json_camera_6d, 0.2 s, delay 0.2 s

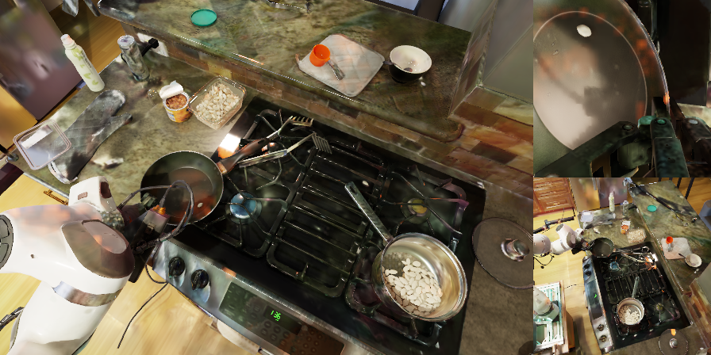R -256 97 687, 23 5 97, -47 88 7, 4. Camera 987, 3 -47 -88
{"arm": {"position": [-0.256, 0.097, 0.687], "rotation": [0.852, 0.475, -0.219, -0.472, 0.879, 0.068], "gripper": 0.004}}

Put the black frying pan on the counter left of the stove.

{"arm": {"position": [-0.318, 0.084, 0.706], "rotation": [0.999, -0.014, 0.037, 0.012, 0.999, 0.041], "gripper": 0.000}}
